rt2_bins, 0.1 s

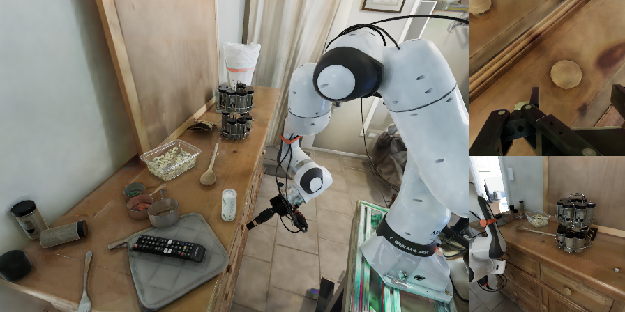R 429 56 -151, 55 66 -51, -16 69 71, 75. Camera 238 597 515, 38 -76 -54, -88 -48 5

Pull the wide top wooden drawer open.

0 128 128 128 128 128 128 35
